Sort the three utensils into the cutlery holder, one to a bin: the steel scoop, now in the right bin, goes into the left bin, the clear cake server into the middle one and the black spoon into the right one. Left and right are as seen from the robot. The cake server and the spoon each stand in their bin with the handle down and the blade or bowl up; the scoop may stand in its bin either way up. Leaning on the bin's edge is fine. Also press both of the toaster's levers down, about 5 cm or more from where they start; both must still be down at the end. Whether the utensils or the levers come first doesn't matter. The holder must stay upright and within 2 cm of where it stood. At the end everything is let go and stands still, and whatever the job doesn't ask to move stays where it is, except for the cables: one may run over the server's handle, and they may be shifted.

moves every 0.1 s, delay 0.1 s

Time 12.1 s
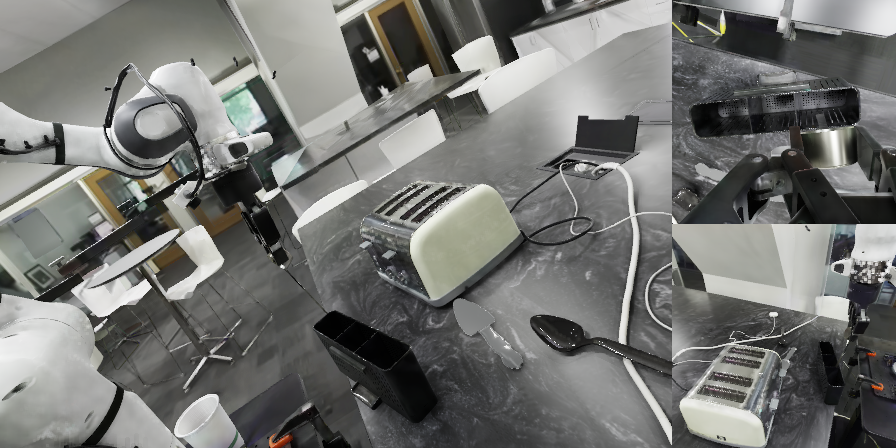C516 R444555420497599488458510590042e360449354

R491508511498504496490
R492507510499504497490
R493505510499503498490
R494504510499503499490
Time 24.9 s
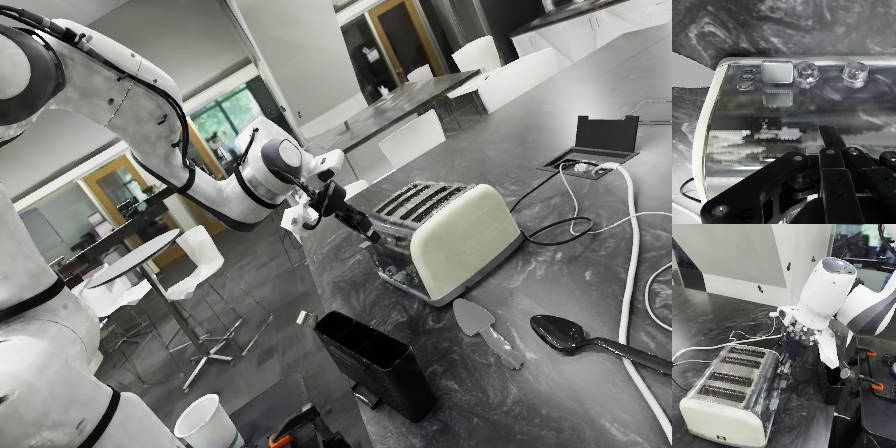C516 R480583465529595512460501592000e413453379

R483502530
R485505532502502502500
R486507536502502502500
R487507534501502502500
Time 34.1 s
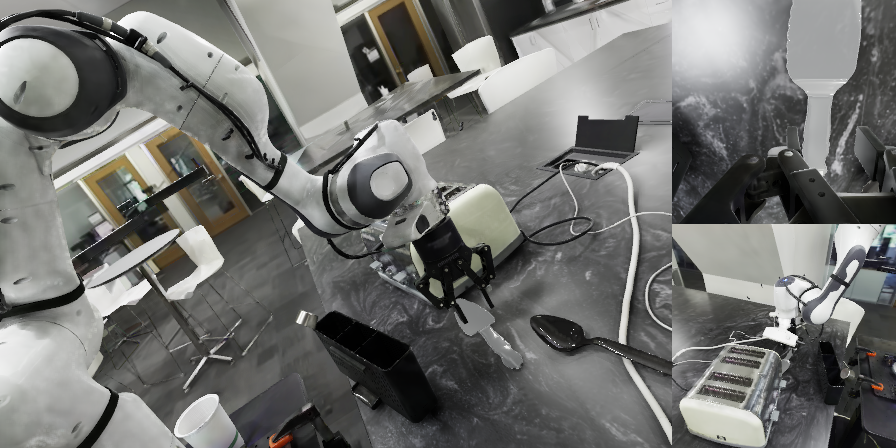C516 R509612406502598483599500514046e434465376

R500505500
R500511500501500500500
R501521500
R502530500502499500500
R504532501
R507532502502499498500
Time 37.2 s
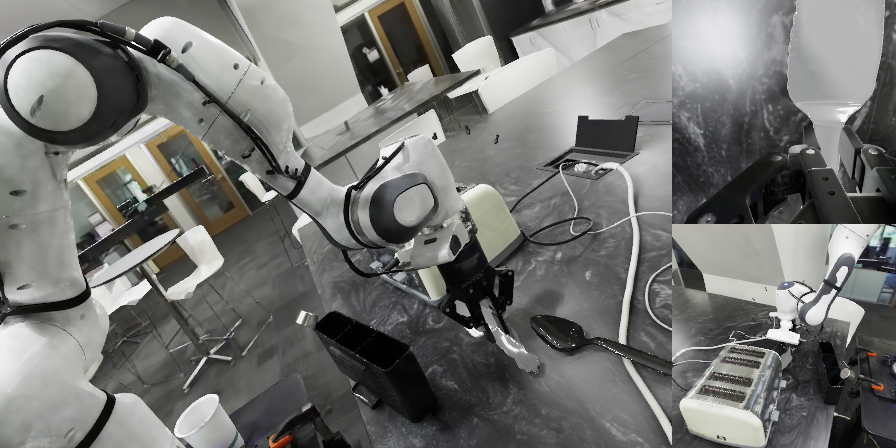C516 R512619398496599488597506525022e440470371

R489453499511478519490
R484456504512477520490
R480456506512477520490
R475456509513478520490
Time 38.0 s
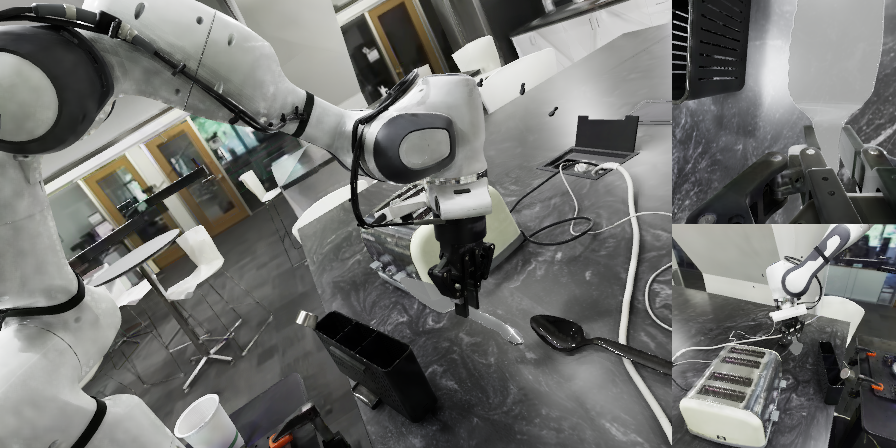C516 R504601398465593497572529563022e439467362

R456450517514478520490
R455450517514478520490
R455449516515478520490
R455449516515478520490
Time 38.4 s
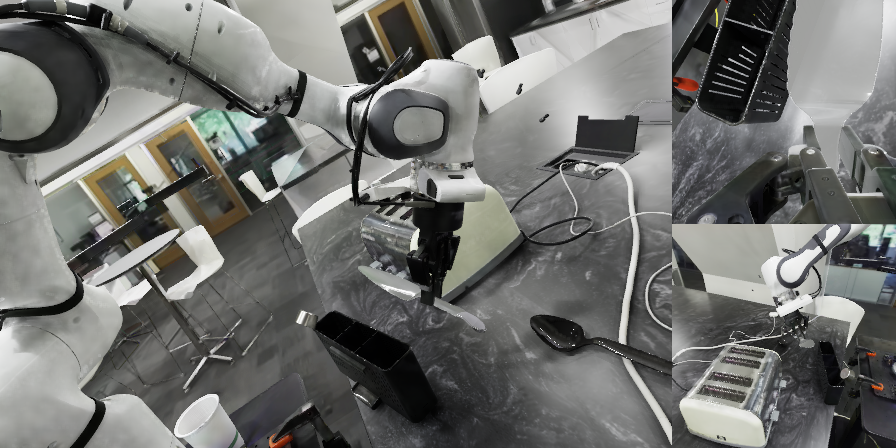C516 R493592402448586496552534579022e438466362

R455449516515479520490
R456449516515479520490
R456449516515479520490
R457450516515479520490
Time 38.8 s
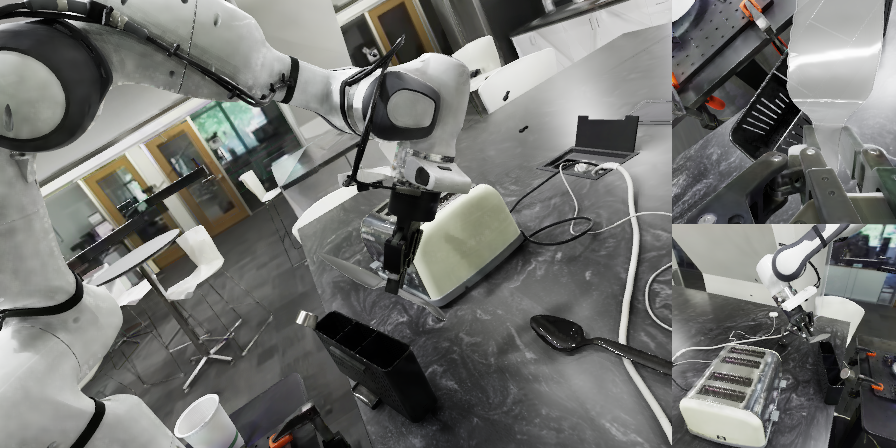C516 R482582406435576492528534590022e437466363

R457452516515479520490
R459458513515480521490
R461464511515480521490
R464474507515480522490
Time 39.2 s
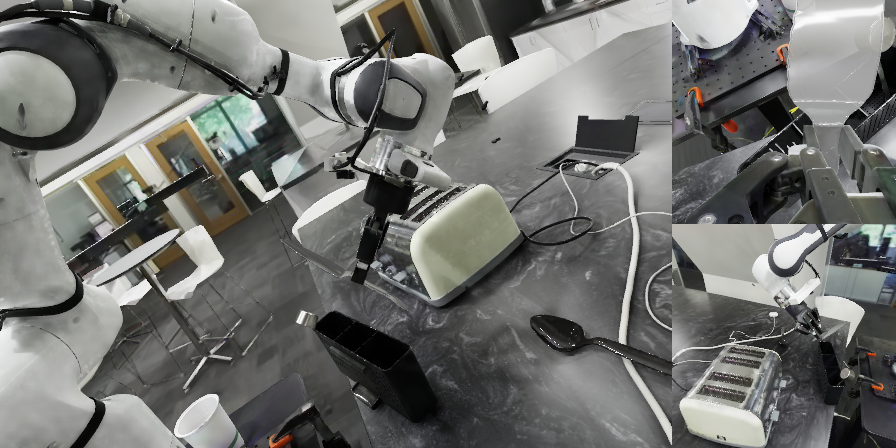C516 R471573408425565484503527596022e437466364

R466481505515480522490
R471487501514480521490
R476490498513482519490
R482491496511483516490
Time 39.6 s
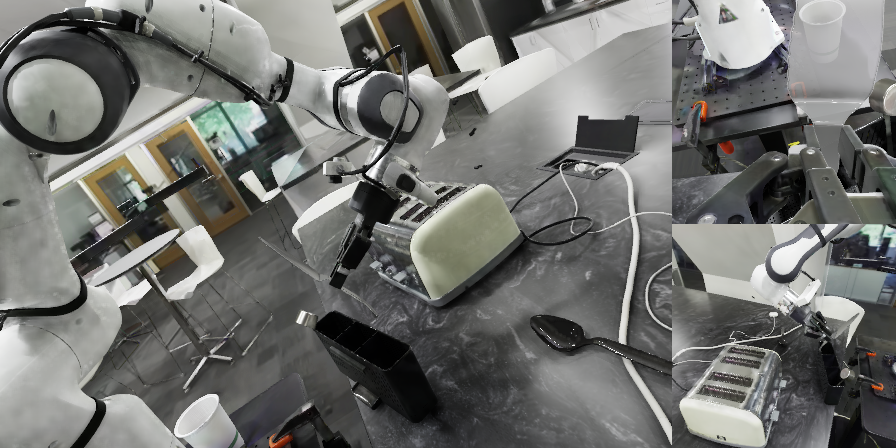C516 R461571409418553477482516597022e440468366

R489489497509488512490
R491488497508489510490
R492487497507490509490
R492487497507490509490
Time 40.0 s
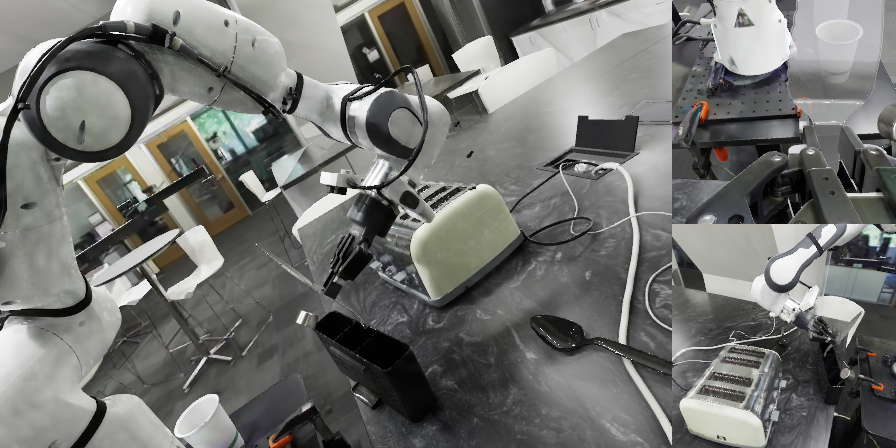C516 R457573408416546471471508595022e443472366

R491488497507490510490
R491488497507489510490
R492488497506491509490
R495486499505493507490
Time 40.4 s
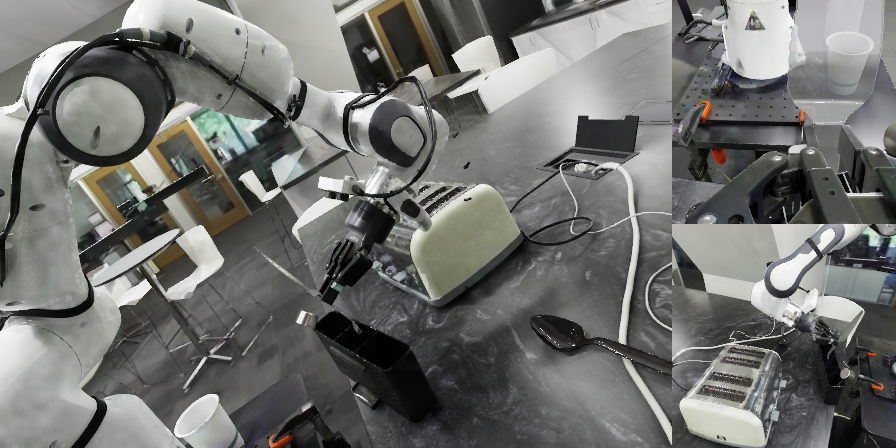C516 R455574407416542467464502593022e444473367

R497485500504495505490
R499483500504496504490
R500483500504496504490
R499483500504496504490
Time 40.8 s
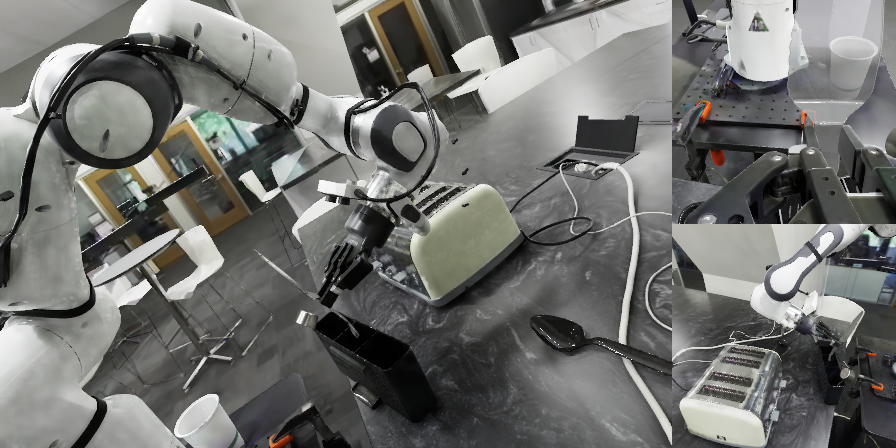C516 R454575407416541465462501593022e445474367

R499483500504496504490
R499486500503497503490
R500490499
R500494499
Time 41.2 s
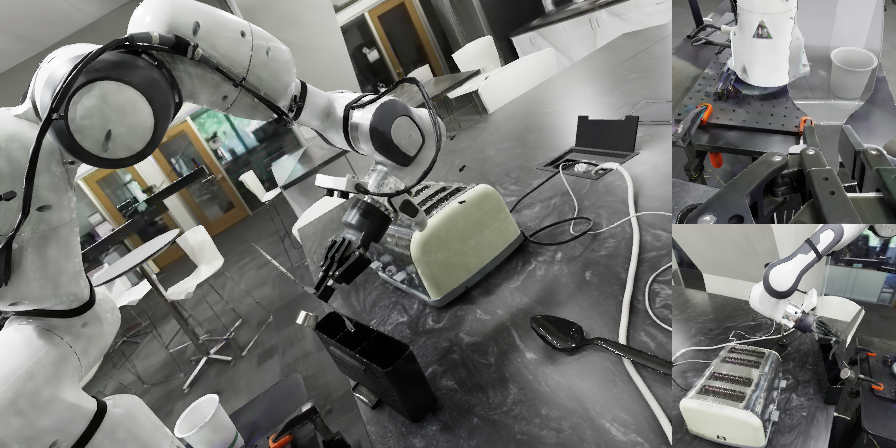C516 R454571407415539463459497591022e445474367

R499497498
R499499498
R499499498
R499499498
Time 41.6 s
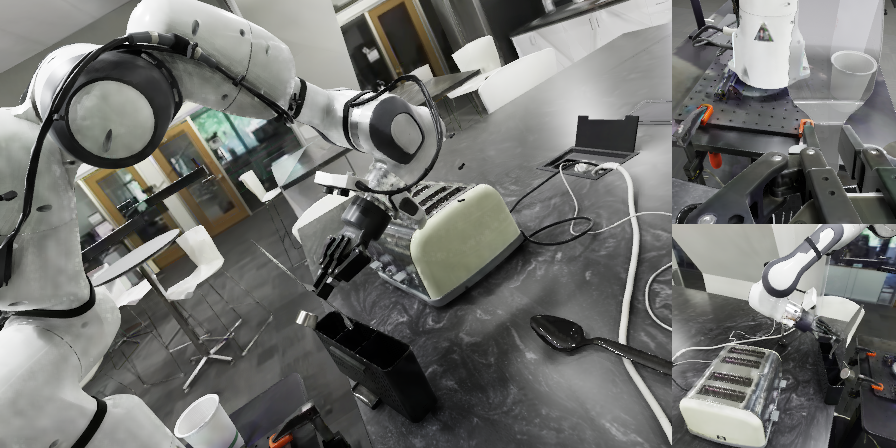C516 R454570407415539463459496591022e445474367

hold
hold
R498500499
R498500500
R497500500
R497501500
R498501500
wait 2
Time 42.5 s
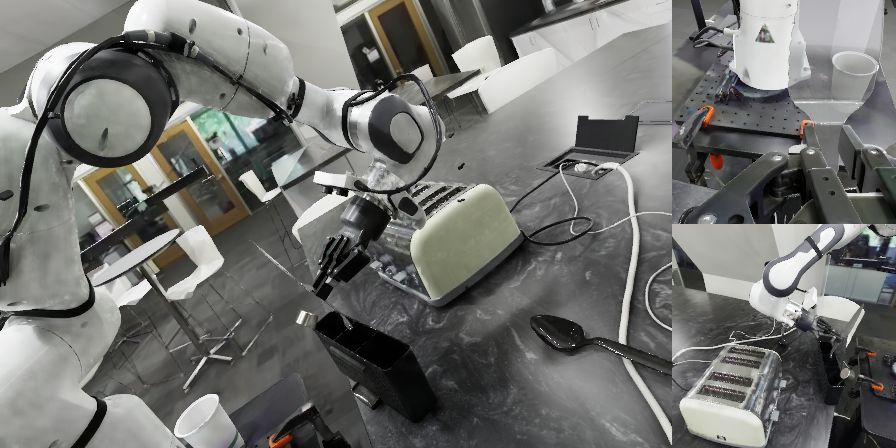C516 R454570406415538463459496591022e445474367

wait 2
R501509502
R501518502501501499490
R502532503501501498490
R503544503502501497490
R504552502
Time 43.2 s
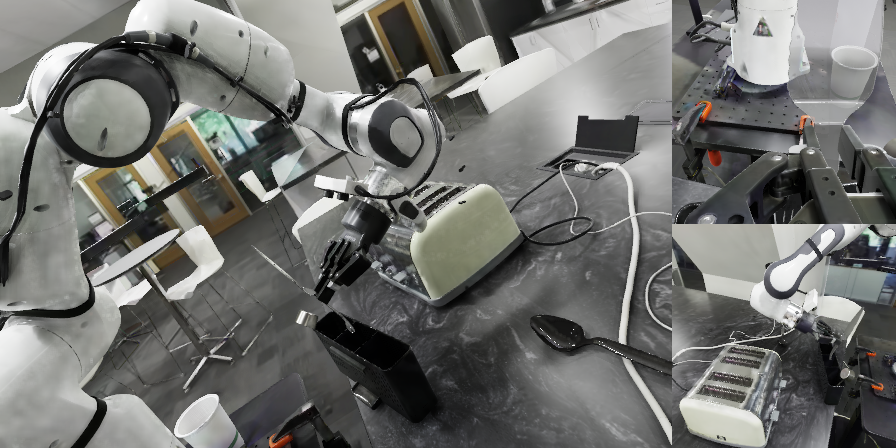C516 R454573407416540464460496591022e445474367

R505556502501499498490
R505552503
R505547504501498499490
R505537504
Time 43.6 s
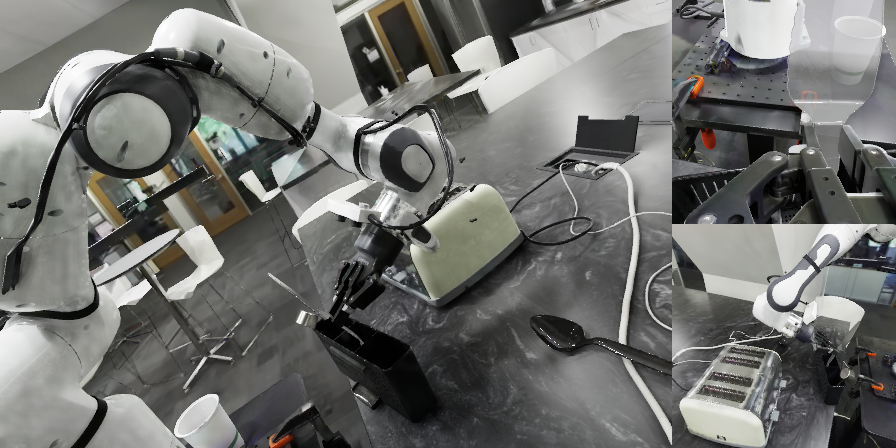C516 R454586407416542466461495592022e449478367

R506530504
R507521503
R508515503
R508512503
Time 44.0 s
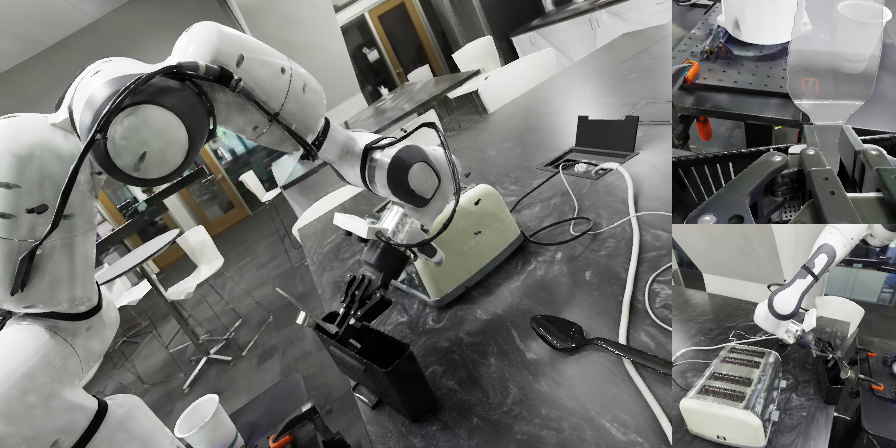C516 R453592407416543466461495592022e451482368

R508511504
R508511504500498499516
R508511503500498499516
R506510503500498499516
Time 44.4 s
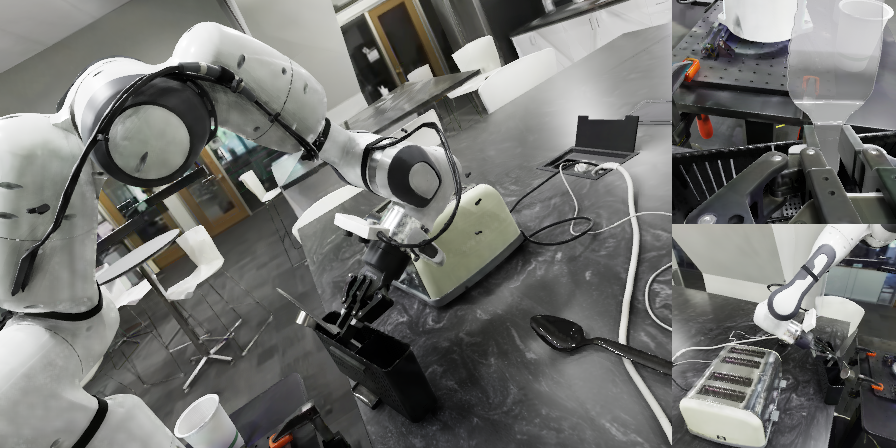C516 R454593407417543466460495592026e451482368

R504508503500499500508
R502505502
R501502501
hold
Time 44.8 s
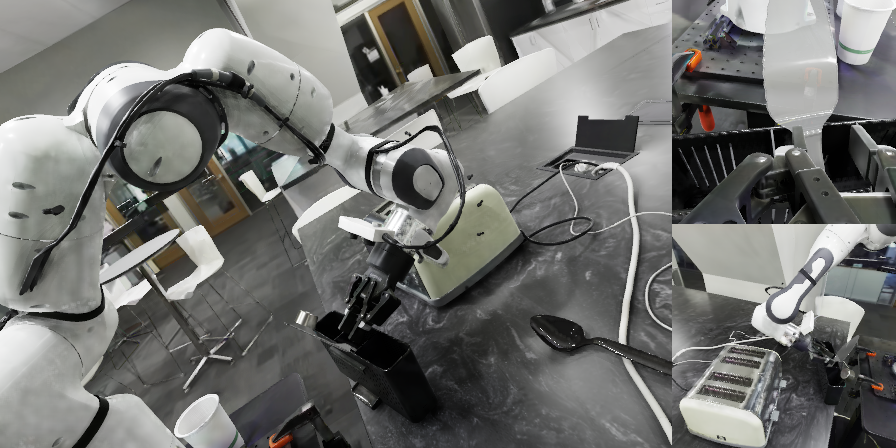C516 R455595408417544465459495591038e452484369

R500498499
R499497499
R499497499
R499497499
R505485501
R511472504
R525464502498504495500
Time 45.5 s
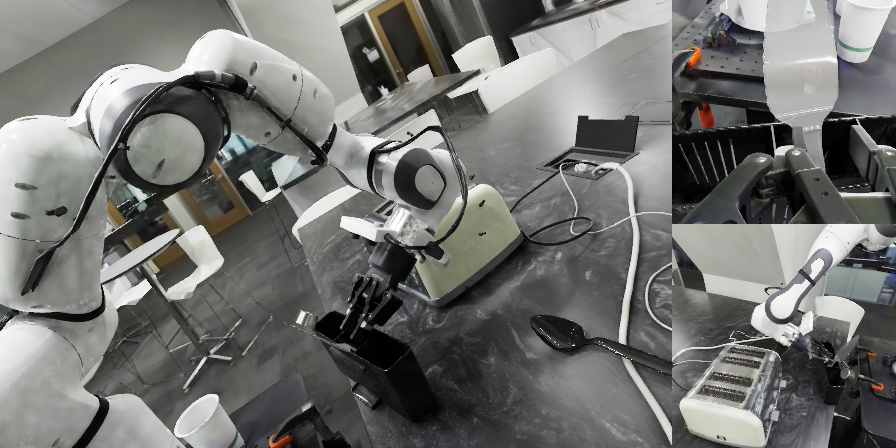C516 R456595408417544465459495591038e452484369

R537459501497509490500
R541471495495514486500
R541483489493518483500
R537497485493522482500
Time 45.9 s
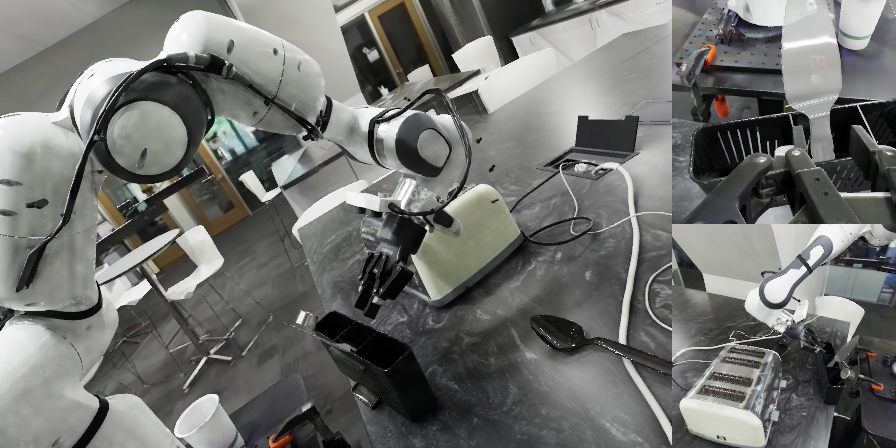C516 R468587407421552468463501593038e450481369

R535507485494523481500
R533511486494524481500
R531512487494524481500
R529512487493524480500
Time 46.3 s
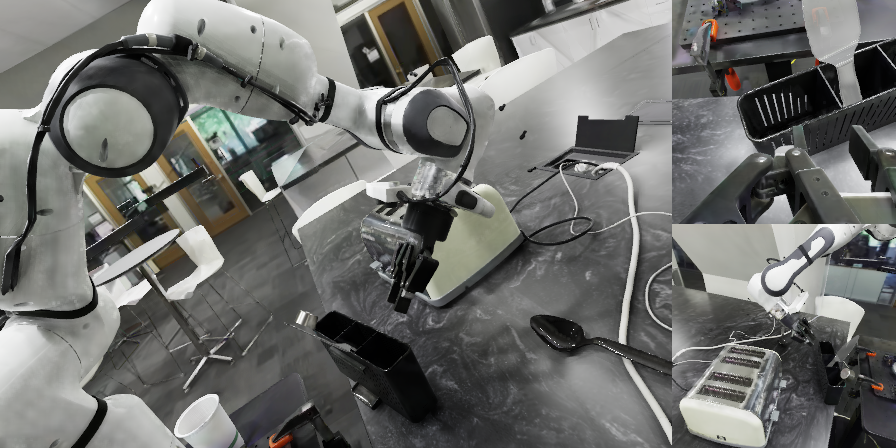C516 R482589401427565479482512598038e448477365

R528511487493524480500
R528510486494524480500
R528510485494524480500
R527510485494524480500
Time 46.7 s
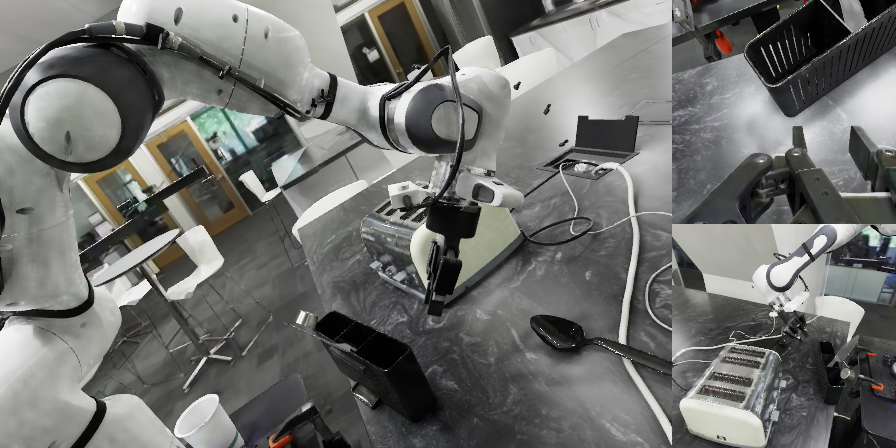C516 R495594396439578487504520598038e446474362

R527511484494524480500
R527511484494524481500
R527512484494524481500
R528512483494523480504
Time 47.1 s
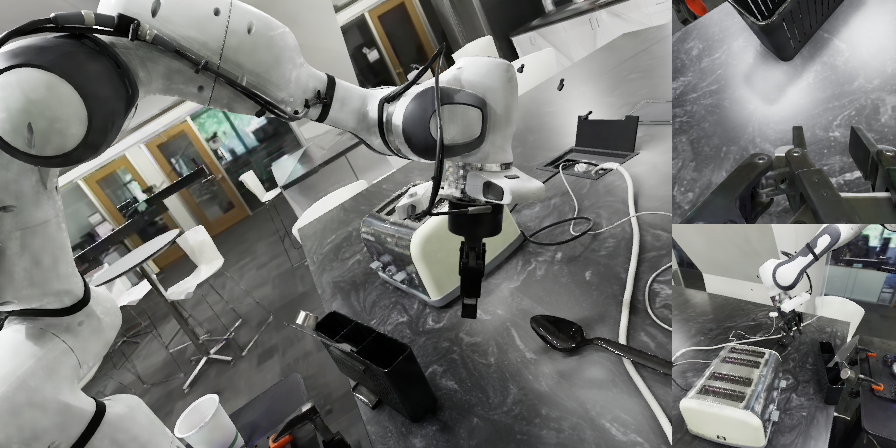C516 R507598391455589493528522594038e443472361

R529512482494523480500
R529512481493523480500
R529512479493522480500
R529513480492522480500
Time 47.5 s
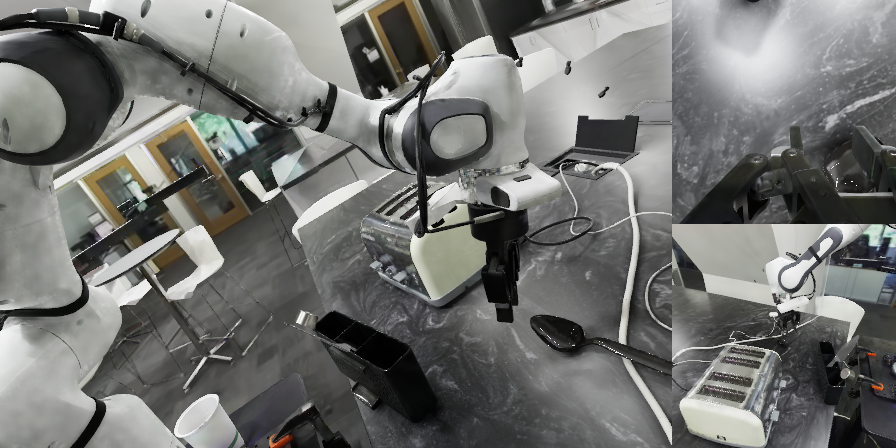C516 R519602385473596496550518585042e442470360

R529513480492522480500
R526512482493521481500
R522511485494519483500
R518511488495517486500
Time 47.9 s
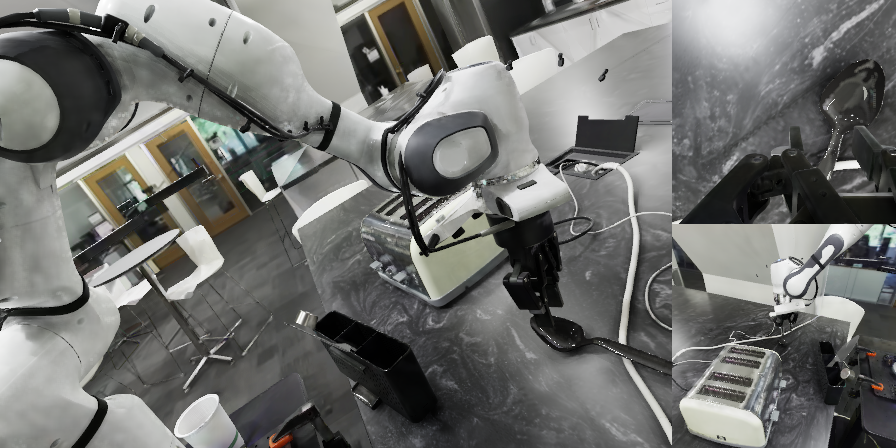C516 R531606379492599493568511573042e443471361

R509509492497512491500
R507509494498511493500
R506510494498510493500
R506511494498510493500
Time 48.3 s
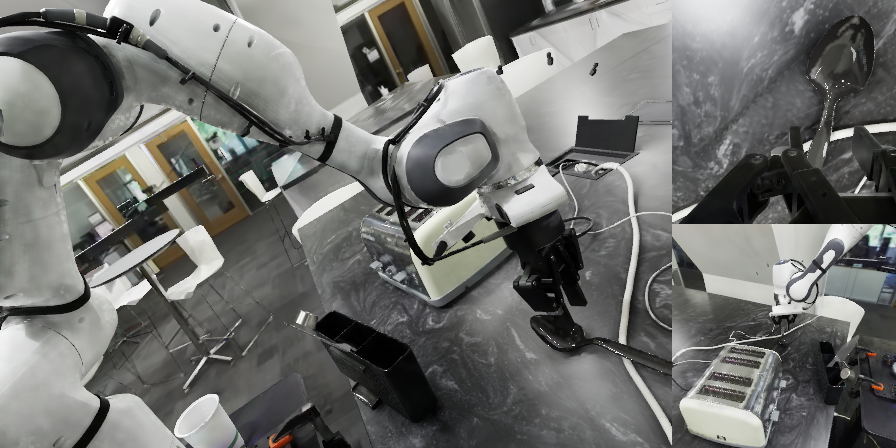C516 R536607376501599489575506565042e443471362

R505511495498509494500
R503511496499508495500
R503511496499508495500
R503510495499508495500
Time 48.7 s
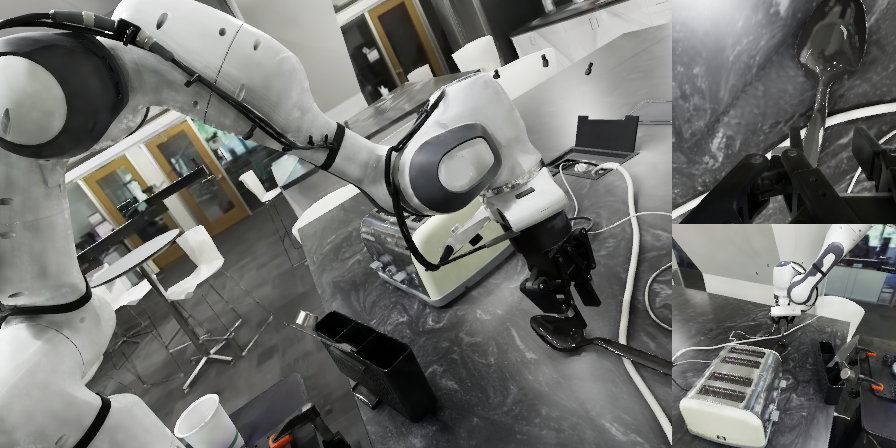C516 R540608375506599487579503561042e443472363

R503510496499508496500
R500510497500506497500
R498509499500505498500
R497508499500504499500
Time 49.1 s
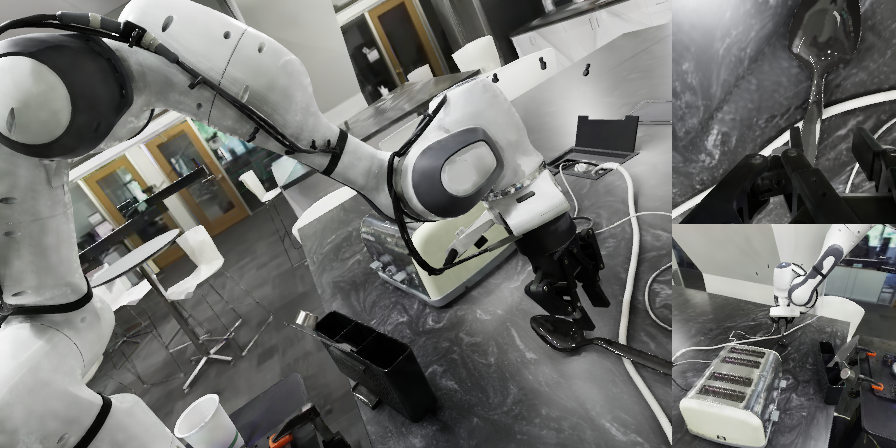C516 R541608374509599486581501558042e444472364

R496507499500504499500
R496507500500504499500
R496507500500504499500
R496507500500503500500
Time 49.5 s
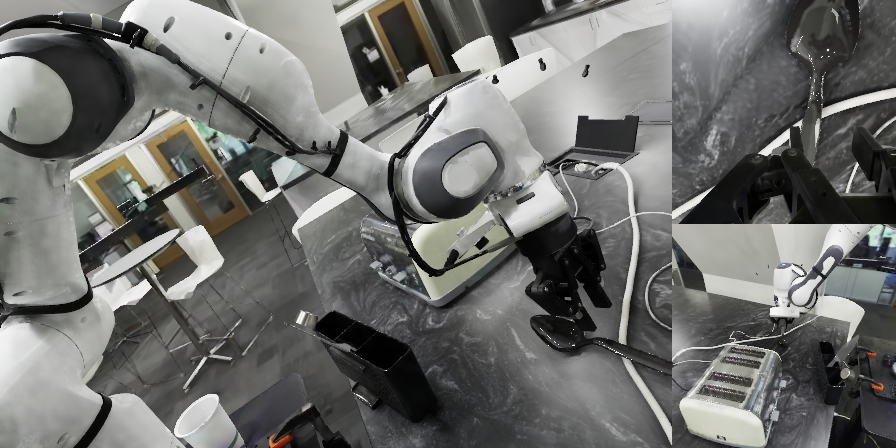C516 R541609373510598486582500557042e444473364

R496505500
R498502499
hold
hold
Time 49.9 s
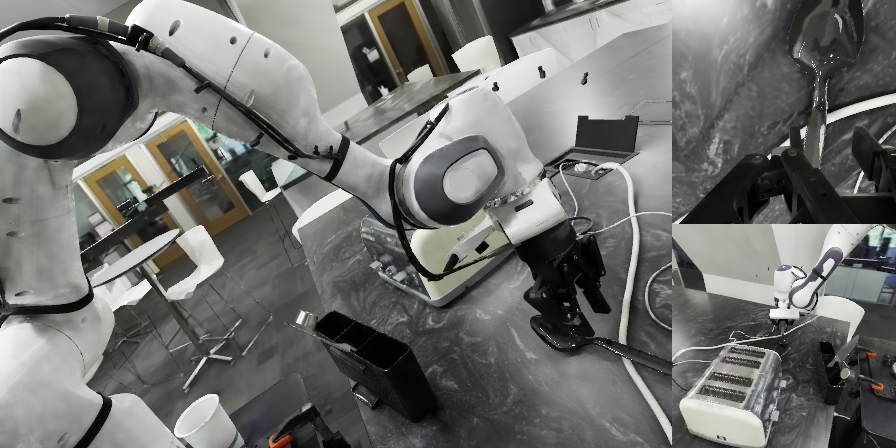C516 R541611373509599485583500555042e445473364

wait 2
R500504500
R500510501
R500519501500501500500
R501527501
R501528501
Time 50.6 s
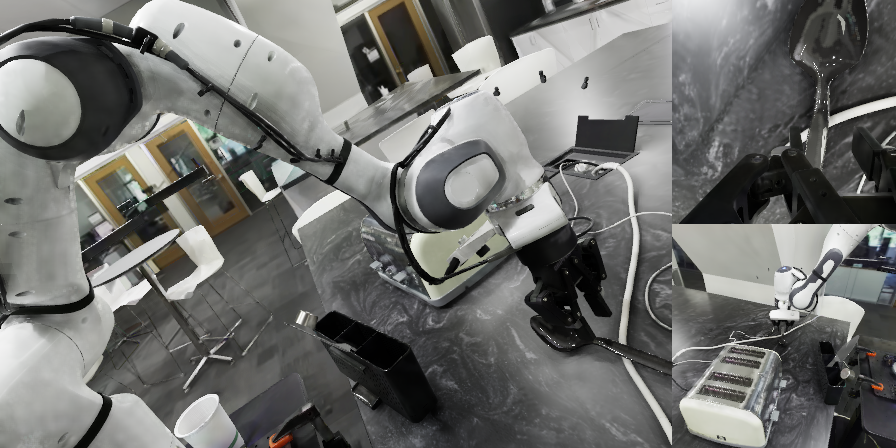C516 R540613373509599485584500555042e445474365

R503526501500501500500
R505520501
R507514501
R508508501
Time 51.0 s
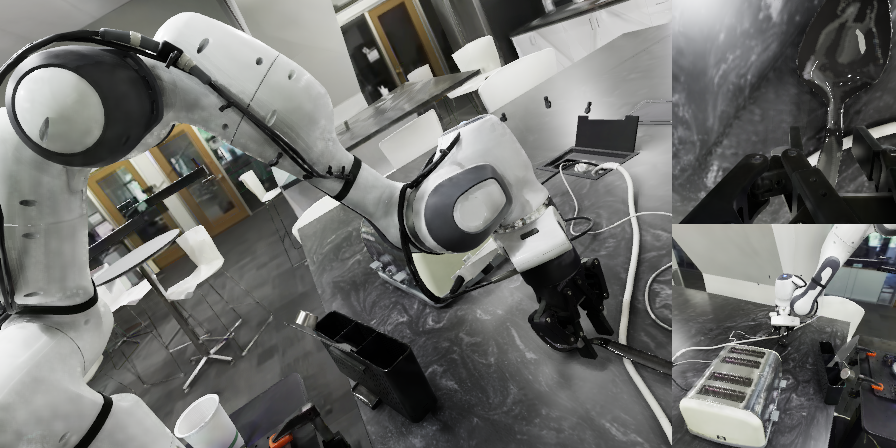C516 R539620373509599486584500554042e448477365

R508504501
R508502501
R508502501
R507502501500501499460
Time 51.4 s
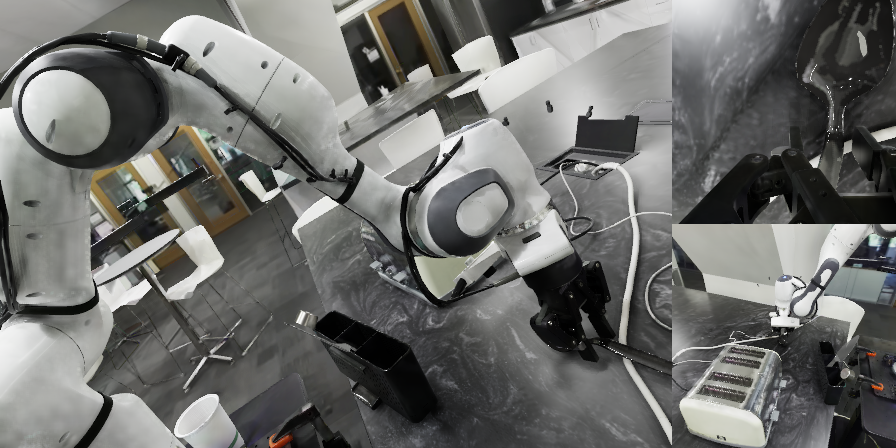C516 R539621374509599486584500554042e449478366

R507502501500501500460
R506503501500501500462
R504502500500500500471
R502502500500500500481
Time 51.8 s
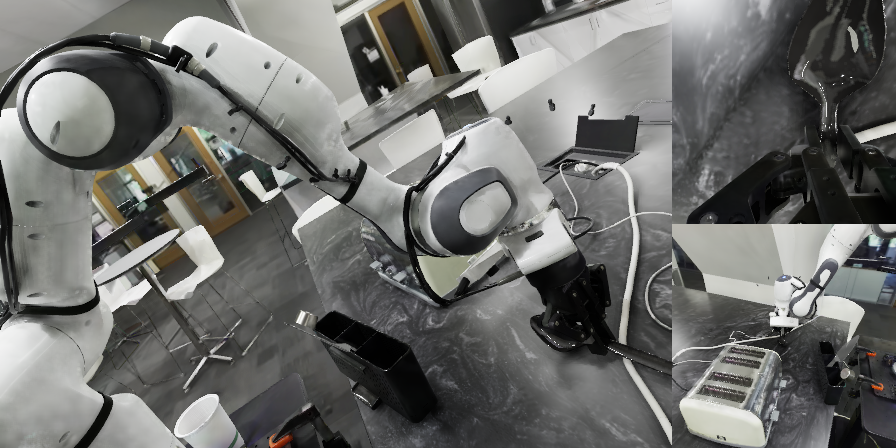C516 R541621374510599486584500554017e449479366

R500501500500500501485
R499501500500500501485
R498501500500500501485
R497501500
